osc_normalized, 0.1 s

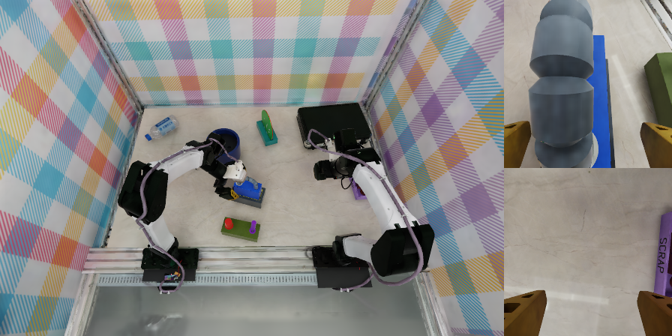R 269 -271 169, 37 4 -93, 13 -99 1, 69. L 249 55 105, -22 -67 -71, -95 31 0, 85. Camera -172 1 967, 50 1 -87, -1 -100 -1

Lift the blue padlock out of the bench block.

[0.000, 0.000, 0.000, 0.000, 0.000, 0.000, -0.50, -0.001, 0.002, 0.000, 0.000, 0.000, 0.000, -0.84]
